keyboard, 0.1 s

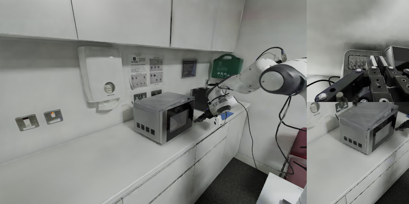R 346 481 937, -61 68 41, -55 1 -84, 8. Camera 534, 0 31 95, 100 1 0

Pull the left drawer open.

> a6 s13 k2 q1 l3 z9
